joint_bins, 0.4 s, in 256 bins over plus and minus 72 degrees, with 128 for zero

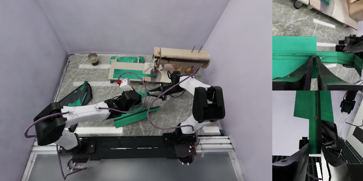R joints -1 91 52 -54 -67 76, 241 -140 179, -1 92 -39, -98 -9 -19, 25. L joints -66 92 56 2 -33 -62, 243 -74 158, 79 -41 -45, -7 -79 60, 10. Camera -134 -8 861, 51 -7 -86, -9 -100 2

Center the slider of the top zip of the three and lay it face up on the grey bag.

128 128 128 128 128 128 0 134 123 113 141 134 131 0
